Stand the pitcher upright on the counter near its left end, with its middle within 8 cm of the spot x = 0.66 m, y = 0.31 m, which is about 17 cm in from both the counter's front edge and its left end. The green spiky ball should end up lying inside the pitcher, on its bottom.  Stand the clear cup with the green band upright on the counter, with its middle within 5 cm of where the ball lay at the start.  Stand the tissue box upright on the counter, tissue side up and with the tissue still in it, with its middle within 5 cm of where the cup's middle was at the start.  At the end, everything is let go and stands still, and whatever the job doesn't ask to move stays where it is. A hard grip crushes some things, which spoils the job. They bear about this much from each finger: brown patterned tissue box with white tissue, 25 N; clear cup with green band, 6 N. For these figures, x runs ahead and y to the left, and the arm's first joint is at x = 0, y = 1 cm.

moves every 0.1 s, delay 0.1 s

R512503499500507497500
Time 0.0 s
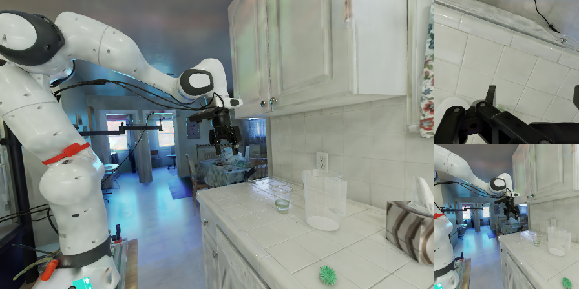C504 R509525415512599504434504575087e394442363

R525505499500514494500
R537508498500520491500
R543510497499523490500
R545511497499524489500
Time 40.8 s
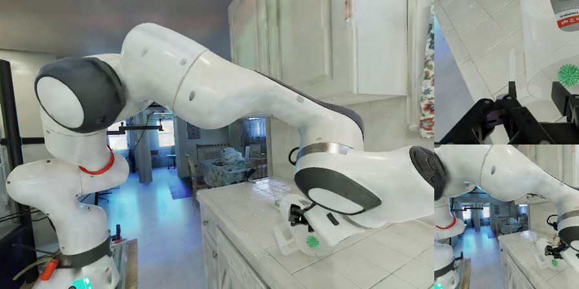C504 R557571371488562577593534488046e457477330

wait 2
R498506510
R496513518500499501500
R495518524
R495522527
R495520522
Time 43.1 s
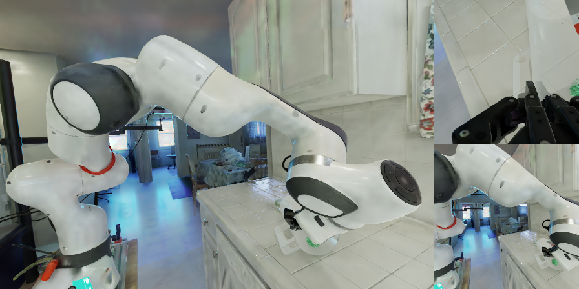C504 R556577381486562577593535489006e459477332

R498504498
R498491496495499500494
R498479494489499501494
R498468493484499502494
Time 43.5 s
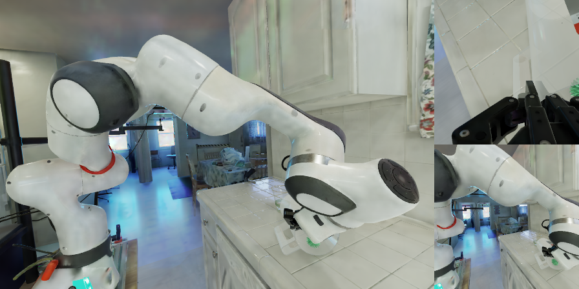C504 R556577381486564576593534488006e458475334

R498459493480500503494
R498454495479500503494
R498452497479500503494
R497454499480500504494
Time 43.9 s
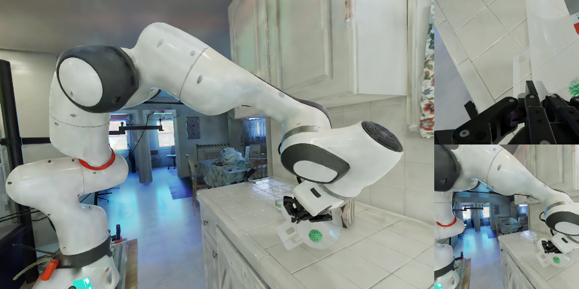C504 R556568379486578562593531482006e455468341

R496457501481501505494
R494468501487501505494
R495477501493501504494
R495486499497500504494
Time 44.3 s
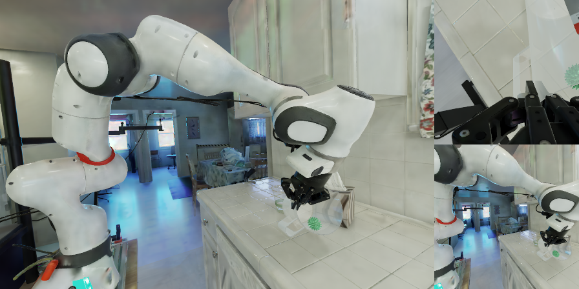C504 R557559379486586548593528477006e452462348

R496491498499500504494
R496492499500500504494
R497491501501500504494
R499490502501500503494
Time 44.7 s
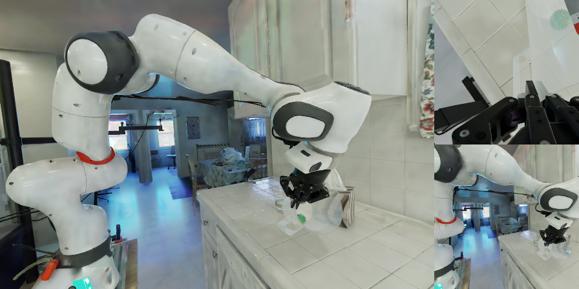C504 R555559378484587547592530476006e451461349

R501491502
R503493502
R503496502
R502499502
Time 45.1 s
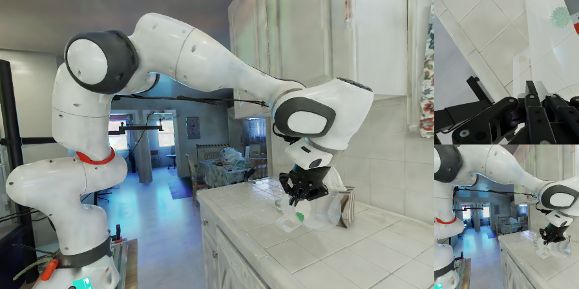C504 R555557378483586548592531476006e451461349

R502501502
R501502501
R501502501
R501502500
R501502500
R502502500
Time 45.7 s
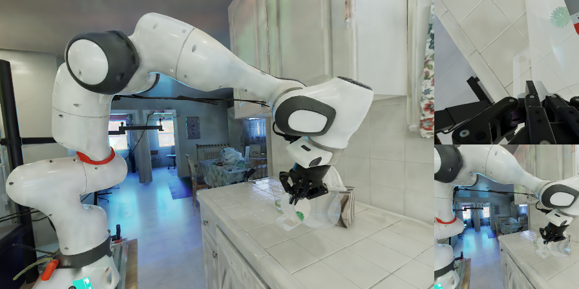C504 R555557379483586548592531476006e452461349

hold
hold
hold
hold
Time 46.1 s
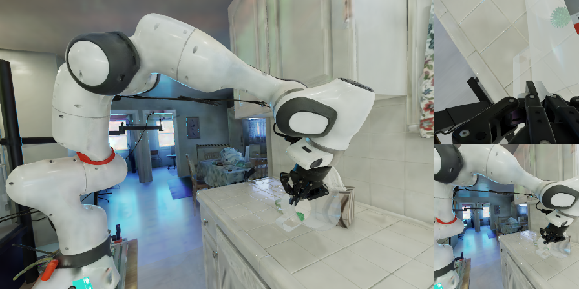C504 R555557379483586548592532476006e452461349

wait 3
R486493500497495497494
R472487499495490495494
R464483499494488493494
R452480501491484491494
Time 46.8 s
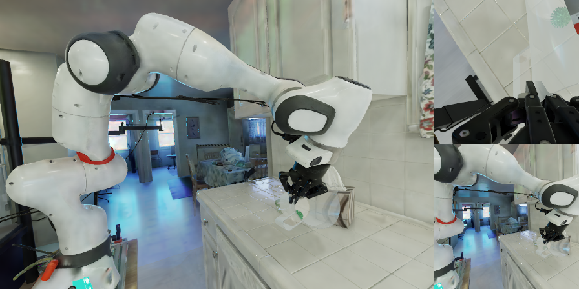C504 R554555380483587546594528482006e449459351

R445480503489482490494
R451485502490485491494
R452488506490484489494
R452490509489483488494
